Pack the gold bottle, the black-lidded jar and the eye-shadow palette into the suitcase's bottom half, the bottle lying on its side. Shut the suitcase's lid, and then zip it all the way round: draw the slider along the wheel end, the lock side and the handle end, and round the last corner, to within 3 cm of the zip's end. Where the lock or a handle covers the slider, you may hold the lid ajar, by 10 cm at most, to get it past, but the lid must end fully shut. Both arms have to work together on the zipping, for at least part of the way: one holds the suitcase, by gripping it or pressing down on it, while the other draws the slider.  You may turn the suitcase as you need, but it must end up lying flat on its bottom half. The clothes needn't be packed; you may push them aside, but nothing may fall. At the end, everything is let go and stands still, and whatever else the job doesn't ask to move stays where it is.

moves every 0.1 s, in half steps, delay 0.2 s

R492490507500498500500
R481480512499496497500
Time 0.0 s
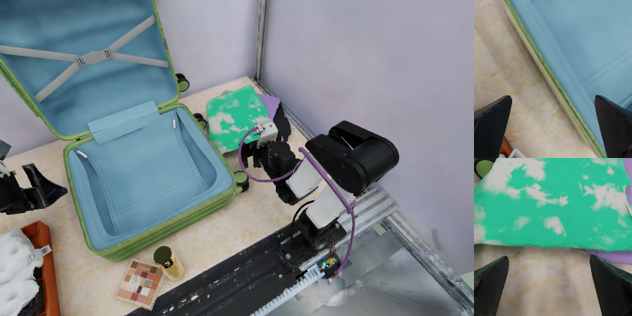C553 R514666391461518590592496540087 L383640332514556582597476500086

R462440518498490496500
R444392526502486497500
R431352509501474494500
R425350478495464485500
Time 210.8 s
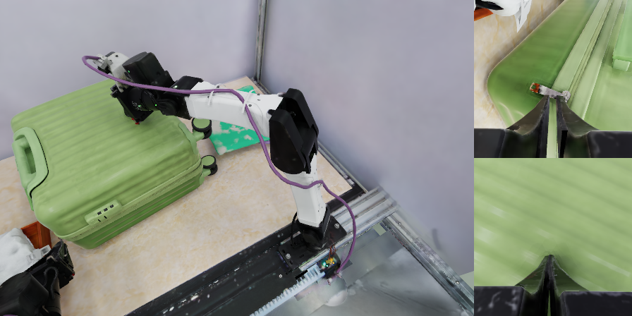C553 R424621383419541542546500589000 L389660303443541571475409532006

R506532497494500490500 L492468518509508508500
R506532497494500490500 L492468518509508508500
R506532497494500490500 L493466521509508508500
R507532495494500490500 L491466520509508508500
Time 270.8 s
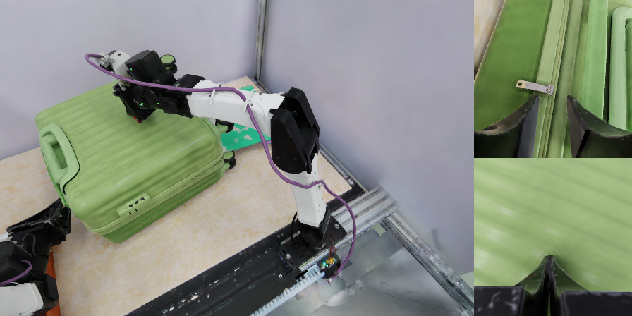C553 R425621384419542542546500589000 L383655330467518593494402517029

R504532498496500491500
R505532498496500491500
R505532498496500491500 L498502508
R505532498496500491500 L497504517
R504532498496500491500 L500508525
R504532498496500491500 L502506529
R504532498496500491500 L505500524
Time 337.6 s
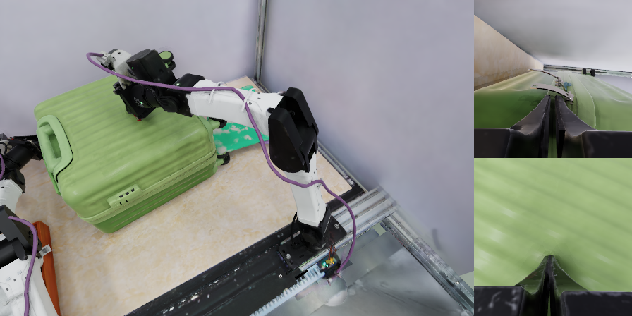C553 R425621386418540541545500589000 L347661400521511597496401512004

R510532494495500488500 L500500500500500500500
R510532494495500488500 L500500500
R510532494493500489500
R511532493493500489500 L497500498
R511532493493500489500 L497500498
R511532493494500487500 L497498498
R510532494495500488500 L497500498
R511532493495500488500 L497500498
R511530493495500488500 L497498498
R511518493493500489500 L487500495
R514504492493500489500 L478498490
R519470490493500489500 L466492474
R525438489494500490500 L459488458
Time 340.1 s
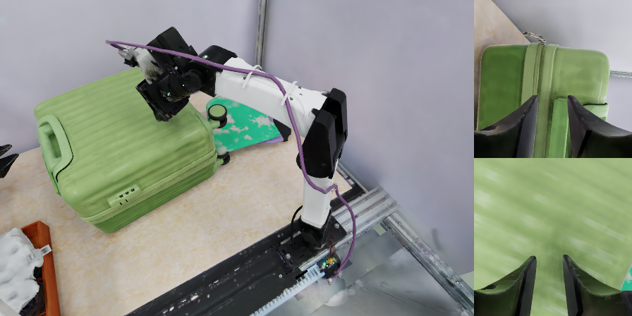C553 R450616376433564536548501588030 L336645368511519598506402518030

R477368508525496542500 L486476492502490505500
R475376507523496541500 L488476493502492505500
R473394510521496535500 L488474493502492505500
R472424512516498528500 L490468494503494506500
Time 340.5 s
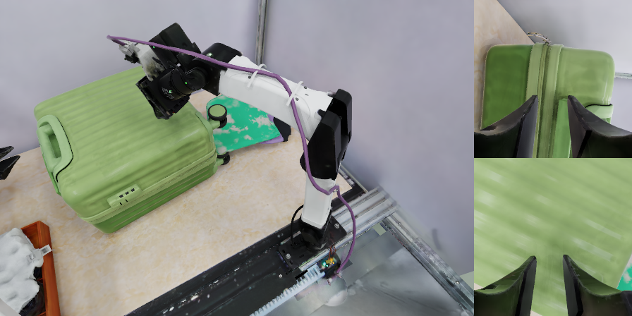C553 R451611376429561537547501588030 L336647367510520597506402520030

R474460513511498518500 L491472495504496505500
R478486510506500510500 L495486497
R484500507
R488506505 L501512503
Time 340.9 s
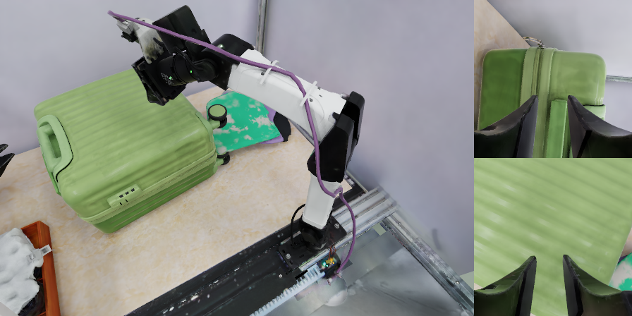C553 R449600376422548540546500589030 L334642367506519598509402519030

R494512503 L501512503
R495518502 L501510503
R497520501496500495500 L501510503
R497520501496500495500 L502510501
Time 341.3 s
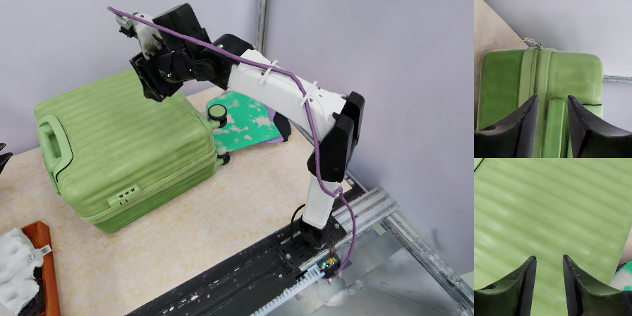C553 R448597377420544541546500589030 L334642366506519598509402518030

R497520501496500495500 L502512501
R498516499 L502512501
R501512498 L502512501
R504508498 L502512501
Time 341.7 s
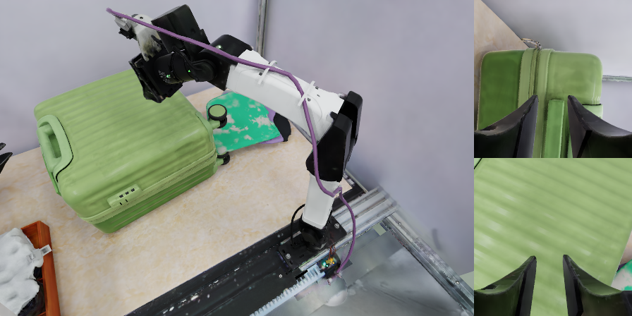C553 R447599378421545541546500589030 L334642366506518598509402518030

R504506498 L502512501
R504506498 L502512501
R504506498 L502512501
R504504498 L502510501
R504504498 L502506501
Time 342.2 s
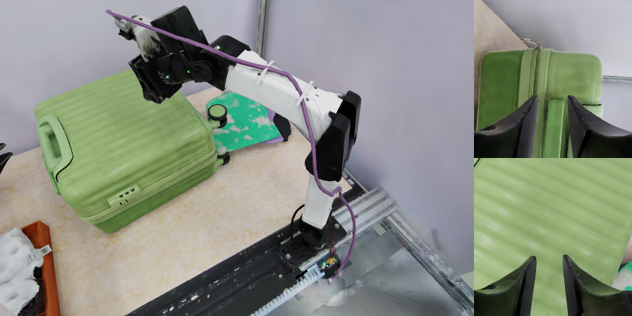C553 R447599378421546541546500589030 L334642366506519598509402518030

R503504499
hold
hold
L502496501
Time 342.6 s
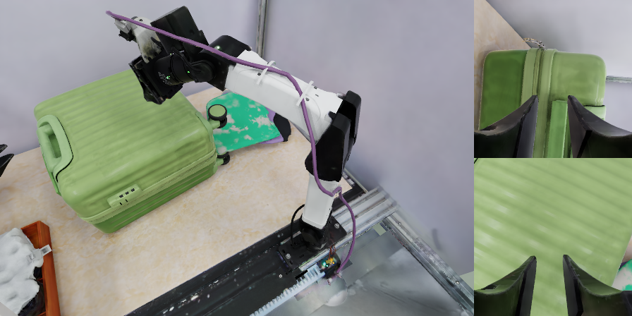C553 R447600377421547540546500589030 L334643367506519598508402519030

hold
hold
hold
hold
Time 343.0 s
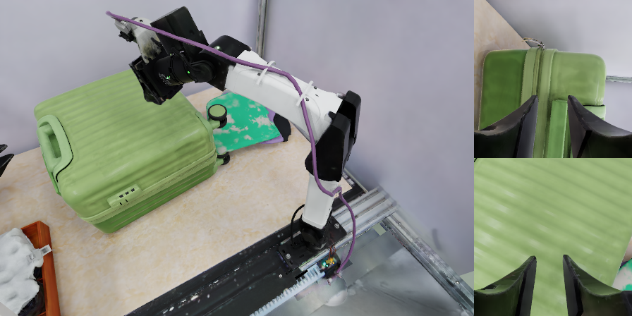C553 R447600377421547540545500589030 L334643366506519598508402518030

hold
hold
hold
hold
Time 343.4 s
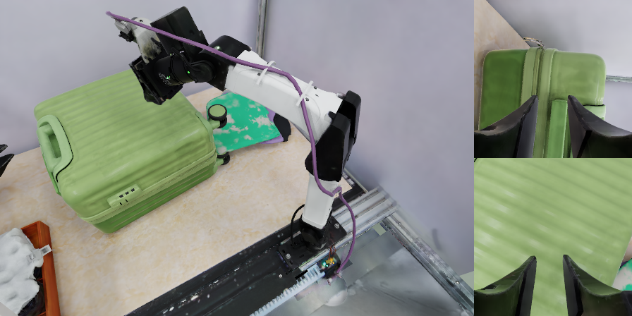C553 R447600377421547540545500589030 L334643366506519598508402518030

hold
hold
hold
hold
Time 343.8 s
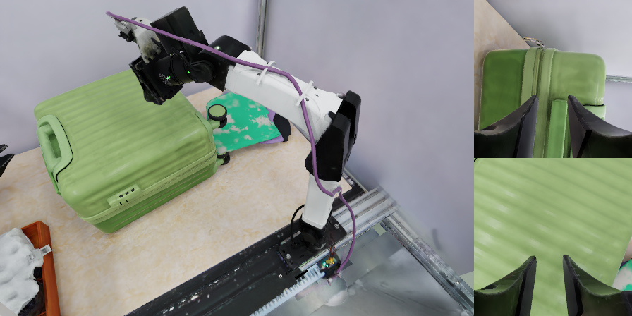C553 R447600377421547540545500589030 L334643366506519598508402518030

done
